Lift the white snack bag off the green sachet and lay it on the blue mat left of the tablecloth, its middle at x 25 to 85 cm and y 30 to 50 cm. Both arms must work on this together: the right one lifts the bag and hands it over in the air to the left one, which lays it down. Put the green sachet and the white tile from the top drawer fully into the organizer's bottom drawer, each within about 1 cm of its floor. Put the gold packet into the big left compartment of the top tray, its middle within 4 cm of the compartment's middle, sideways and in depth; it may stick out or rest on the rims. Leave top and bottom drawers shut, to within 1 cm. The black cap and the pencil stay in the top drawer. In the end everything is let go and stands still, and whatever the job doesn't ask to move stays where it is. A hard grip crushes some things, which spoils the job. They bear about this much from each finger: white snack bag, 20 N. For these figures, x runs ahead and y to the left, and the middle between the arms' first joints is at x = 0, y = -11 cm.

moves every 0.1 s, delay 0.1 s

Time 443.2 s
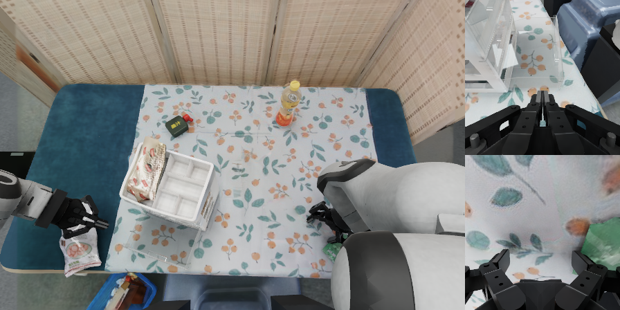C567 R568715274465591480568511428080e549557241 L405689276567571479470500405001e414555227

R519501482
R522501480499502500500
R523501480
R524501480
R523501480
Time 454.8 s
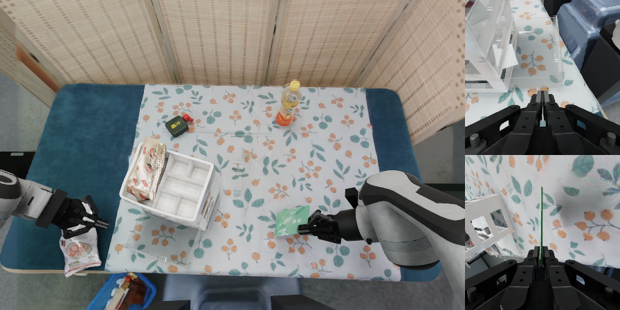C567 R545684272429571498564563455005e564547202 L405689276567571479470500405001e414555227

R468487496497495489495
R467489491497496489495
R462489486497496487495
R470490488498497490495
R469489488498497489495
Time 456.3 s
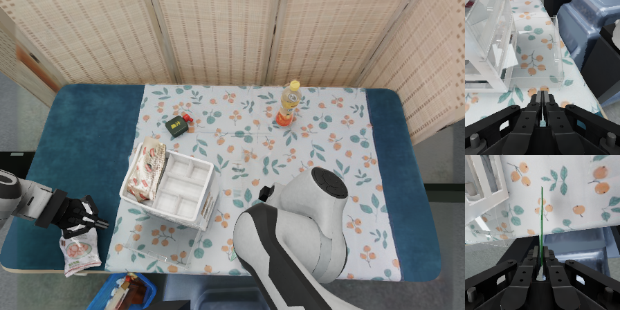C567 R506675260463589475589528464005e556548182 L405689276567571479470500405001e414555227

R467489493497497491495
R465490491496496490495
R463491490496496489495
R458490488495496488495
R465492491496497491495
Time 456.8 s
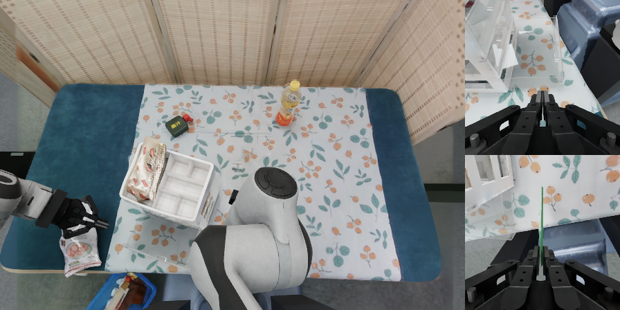C567 R494671255476593473594515469005e554549182 L405689276567571479470500405001e414555227

R464492490499497490495
R463492488502498488495
R462492486504497487495
R456493486509498487495
R453494489513499488495
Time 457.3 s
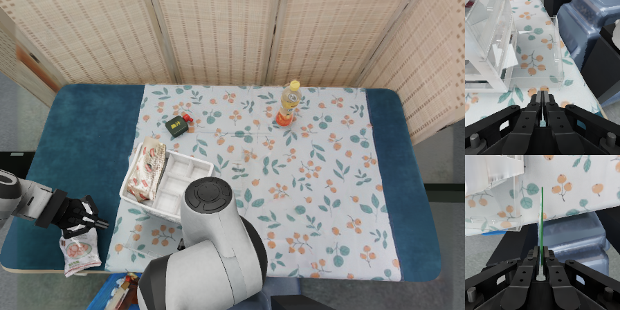C567 R479669249493597476597501475005e550548185 L405689276567571479470500405001e414555227

R459496494513500490495
R457499503512501495495
R456501512509503498495
R453503520508504501495
R463504519505504501495
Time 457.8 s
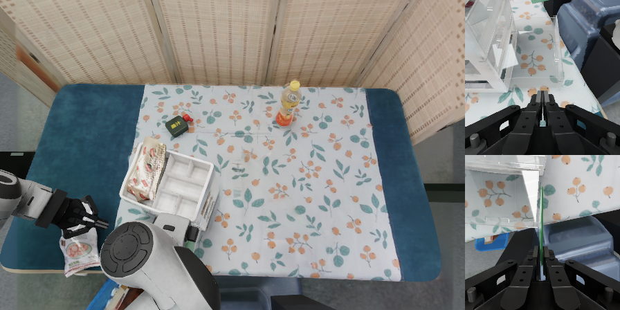C567 R465668247500600492597498476005e547549186 L405689276567571479470500405001e414555227

R461505521503504503495
R459505522503504503495
R455505523504505504495
R461504518503504504495
R464504516502504504495
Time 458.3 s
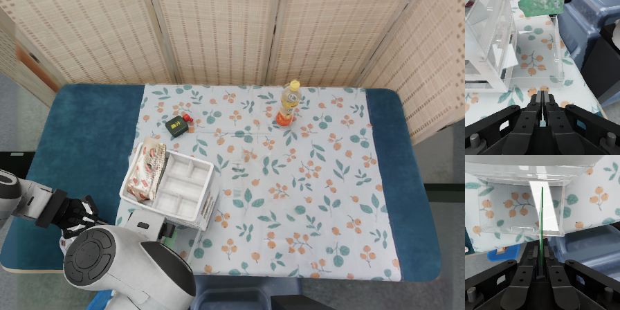C567 R452669252498600501596502474005e542548198 L405689276567571479470500405001e414555227

R469503515501504503495
R472503515501504503495
R474502513501503503495
R478502512500503503495
R481501510500503502495
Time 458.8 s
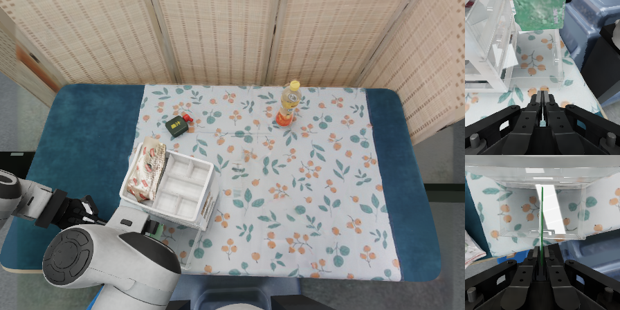C567 R442670256495600505596506472005e539549211 L405689276567571479470500405001e414555227

R483501508500502502495
R484500508
R485500507501502502495
R485500506501502502495
R488500505
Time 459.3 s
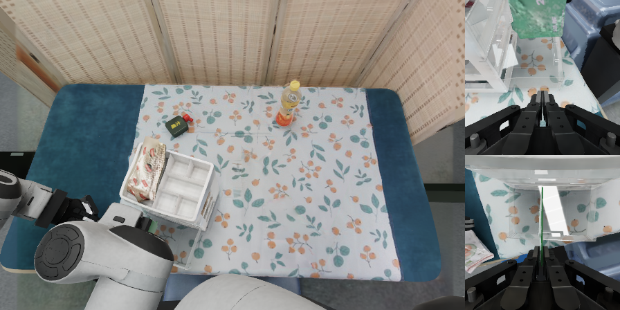C567 R438671258494600506595507471005e538551217 L405689276567571479470500405001e414555227

R491500505
R494500505
R495499505
R496499505
R496499505
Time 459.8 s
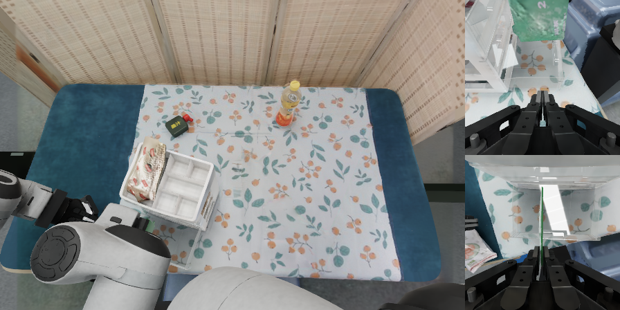C567 R436671258494600506595508471005e538551219 L405689276567571479470500405001e414555227

R497499504
R498500503
hold
hold
hold
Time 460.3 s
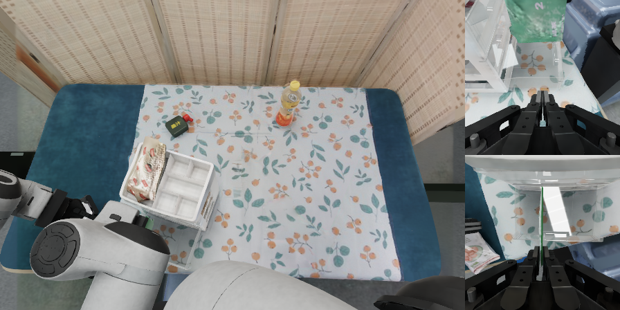C567 R435671259493600506595509469005e537552221 L405689276567571479470500405001e414555227

hold
hold
R502514504
R504528509
R504531509
R504541505
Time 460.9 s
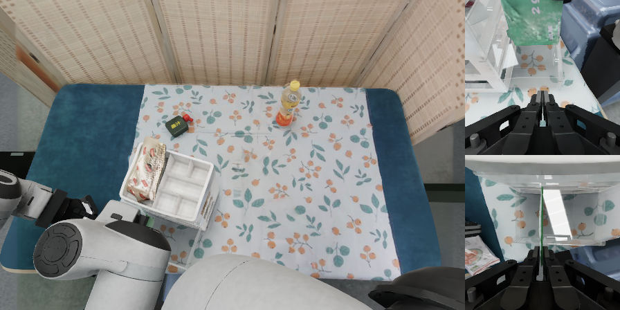C567 R436673261493599508595509470005e537553223 L405689276567571479470500405001e414555227

R502546500
R501536497
R501527497
R501518500
R502508503500500501514
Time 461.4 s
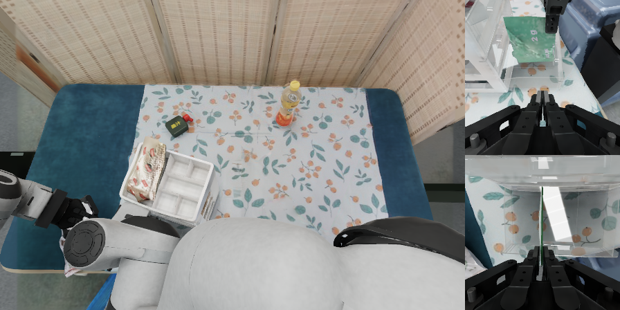C567 R436688262493600506595508470005e533558233 L405689276567571479470500405001e414555227

R501503503500500501507
R501499502501500500506
R501498501
R501498501
R501498501
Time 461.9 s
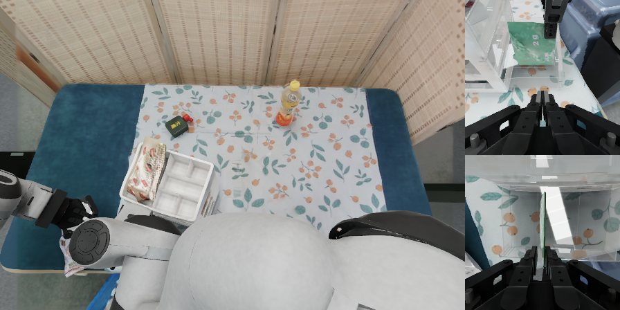C567 R436689262493600506595508470012e532558235 L405689276567571479470500405001e414555227

R501498501
R501498502
R501498501
R501498501
R501498501
R514505500506500498516
R527513500513500496516
R528514498512500496513
R533517496513501493517
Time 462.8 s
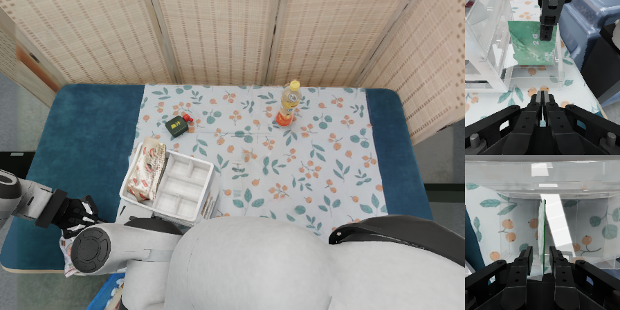C567 R439691264495599513595509470025e532558233 L405689276567571479470500405001e414555227

R535517498513501490512
R536520497510502489510
R537524493505502489500
R534526492501503490500
R530528492499502491500
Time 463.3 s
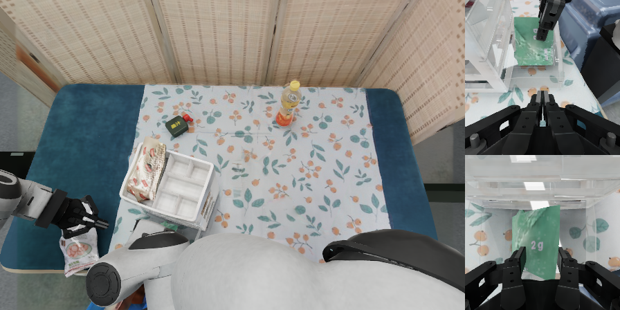C567 R450698263504597525595504470040e529558230 L405689276567571479470500405001e414555227

R521512495498502493500
R513496496498501495500
R507476497499501496500
R506461497499500496500
R506463498499499497500
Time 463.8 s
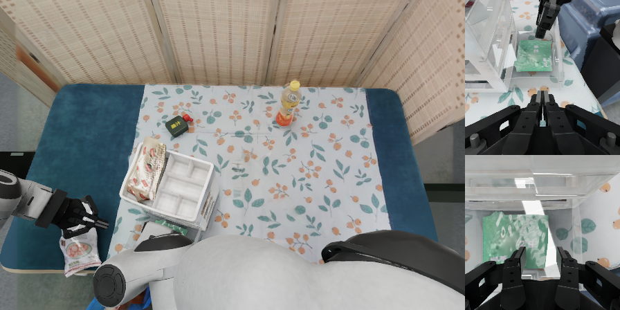C567 R454699262509597525595499468040e530557229 L405689276567571479470500405001e414555227

R515459499496502498460
R525460499491506498460
R534459499488509498463
R531468500491507498472
R531467498490506499481
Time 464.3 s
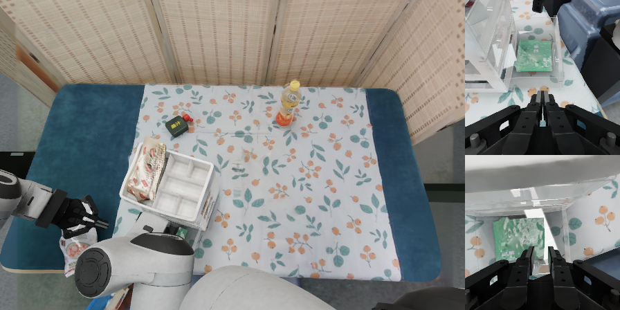C567 R455684263509598517592498461015e536551217 L405689276567571479470500405001e414555227

R532467494489507499490
R533463493487508500500
R528470495490506499500
R528468495489506500500
R528467494488507500499
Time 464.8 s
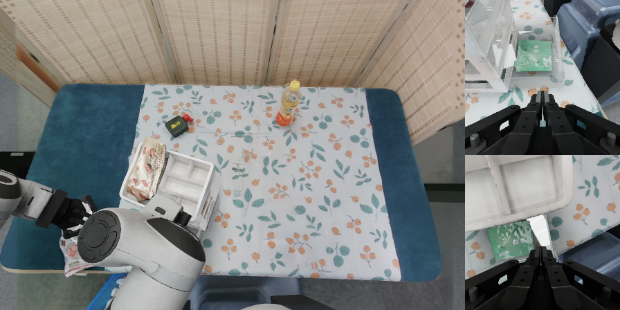C567 R463670264509599505587494450001e544548204 L405689276567571479470500405001e414555227

R529462494485509501499
R523470496488506501499
R522469496487509505499
R523470495486513507499
R524477494486516511499
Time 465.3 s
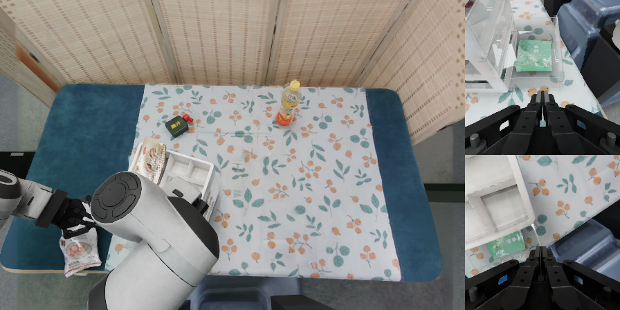C567 R472658264506599492579490439001e549547195 L405689276567571479470500405001e414555227

R524483495488518513499
R523494493490518515499
R523503490491519515499
R521509489493519516499
R519513492495519516499
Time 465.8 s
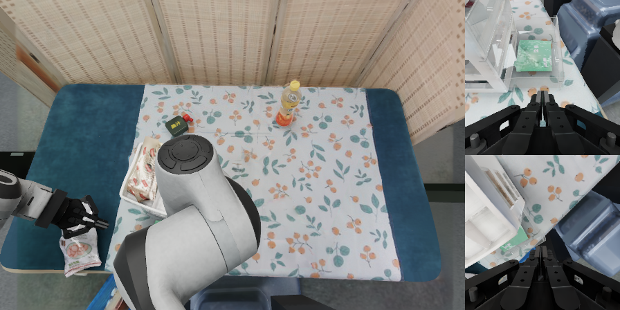C567 R477653265488597481563493423001e554547189 L405689276567571479470500405001e414555227

R518516494497520517499
R518518495498520517499
R518519495499520517499 L504495513
R518519495499520517499 L509489526
R514514495500514512499 L509489526
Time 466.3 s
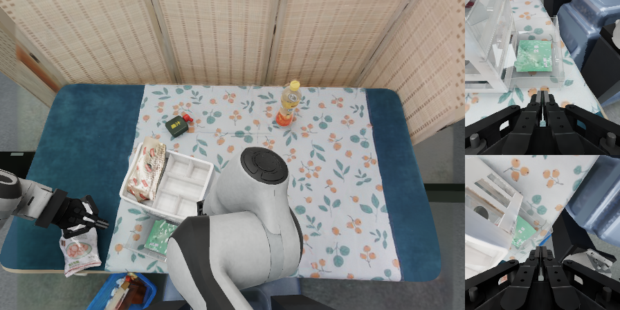C567 R483658265461591483538499408001e559549182 L406689277567571479469500405001e415555227

R513514496500514512499 L512485535
R511514496501516514499 L515483539
R508511496501512511499 L513485531
R511514498501514511499 L515484535498499497499
R511515501501516512499 L516483538498499497499
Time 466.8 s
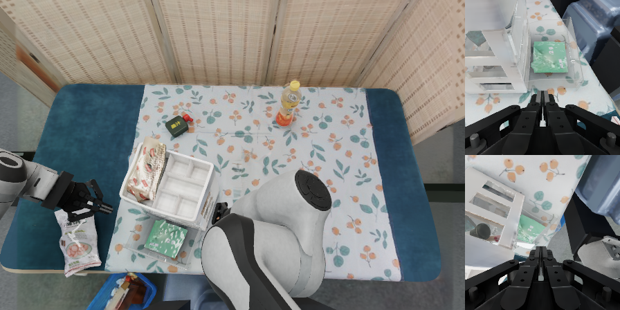C567 R487662265447584490519501402001e562550178 L409684288565573479469501405001e416555228

R508513501501512510499 L512487531498499497499
R509517510501514510499 L514488535498500497499
R508520521501517510499 L516488539497500496499
R506517519501513508499 L513491532497500496499
R505522526500512505499 L515494531497500496499
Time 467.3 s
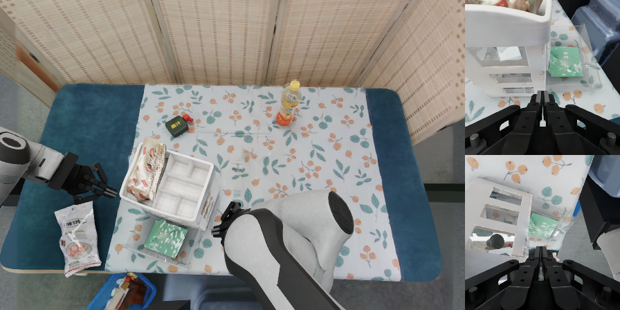C567 R489665270435576503498502400001e562549181 L413678299565573480469501405001e417556230

R502524533500512504499 L517497529497500497499
R499524540500513504499 L519497528497500497499
R497522536500510503499 L517498524497500497499
R497522535500509502499 L516499522497500497499
R498520533500508502499 L514499519497499496499
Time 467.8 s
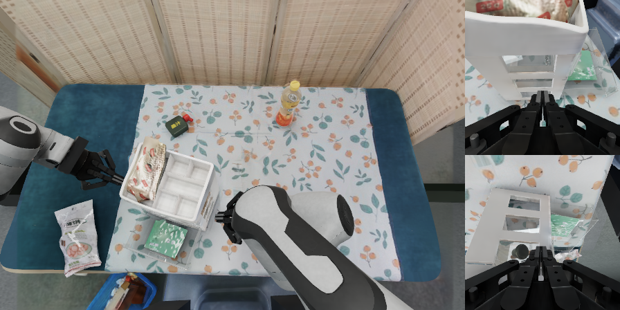C567 R490670280433573512483501402001e559547192 L417677307565573479469501405001e417558234

R498518531500508501499 L513500517498499496499
R499517528501507501499 L512500516498499496499
R499515524501505501499 L511500514498500497499
R500514520501504501499 L510500513497500497499
R501512518501504501499 L510500512497500497499
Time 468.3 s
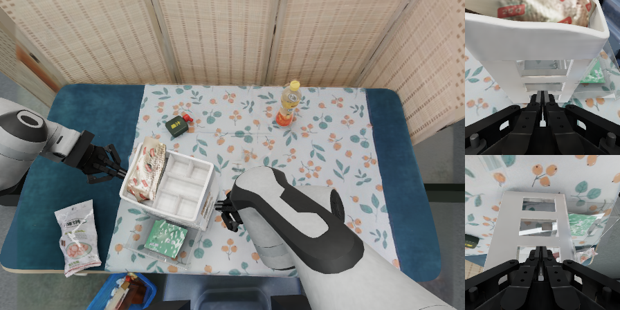C567 R489673287433572517475500403001e555546201 L420677310566573480469501405001e418559236

R501511518501504501499 L510500512498499497499
R501511517502504501499 L509500511498499497499
R501511517502504501499 L509500511498499497499
R502510514502503500499 L507501510498500497499
R502509511 L506501509498500498499
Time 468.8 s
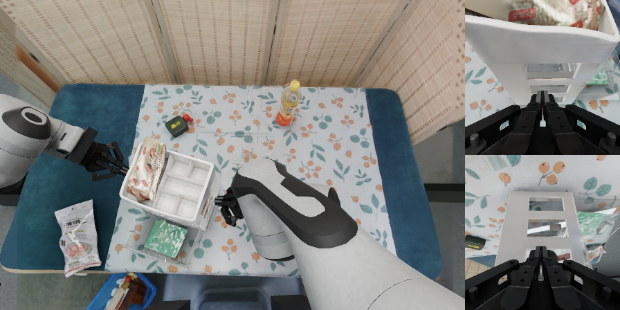C567 R489675291433571520470499405001e553547205 L422677312566573479469501405001e418559236

R502508509 L506501508498500498499
R502507507 L505501507498500498499
R502506507 L505501506498500497499
R501506506 L504501506498499497499
R500504504 L504501505498499498499
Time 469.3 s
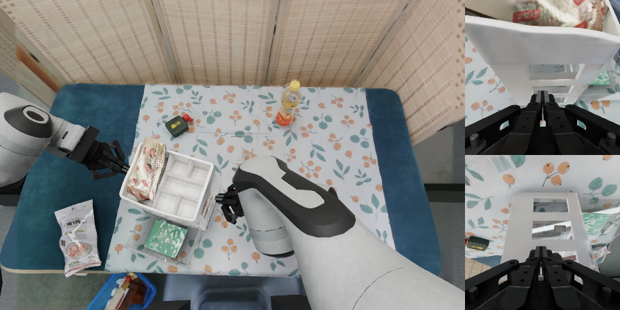C567 R489676293433571522469500405001e552547208 L423677313566572479469501405001e418560237

R498503501 L502501504
R498501500 L501500502
hold
L498499499
R501498499 L498499499
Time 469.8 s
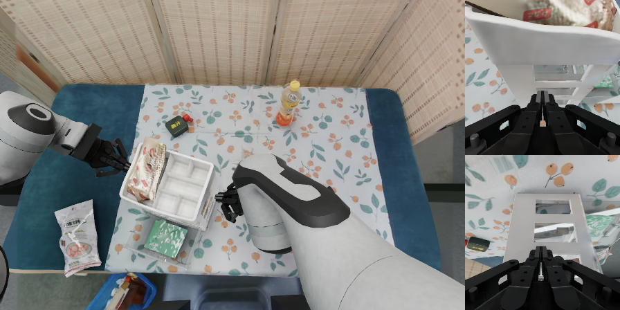C567 R489677293433571522469500405001e551547209 L423678315567571478470500405001e418561239

R501498499 L499499499
R501498499
R501498499
R501498499
R501498499
R501498499
R500498498
R491498501 L512499494
R482499503 L524499490500501500499
R479500504 L526499488
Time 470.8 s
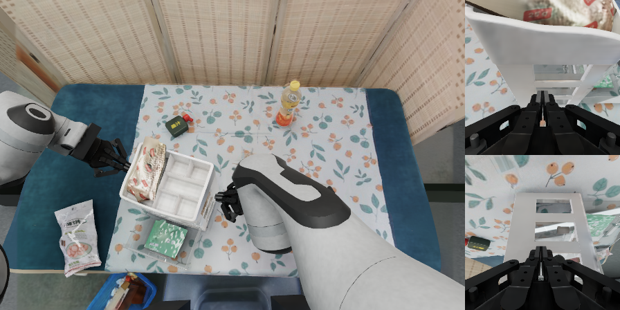C567 R488676294433571522470501405001e551547209 L425677315568570478470500405001e418561239

R480501505 L523499488
R484504501 L513500488
R488506498 L505500488
R487507487 L498501479
R485506477 L494501469
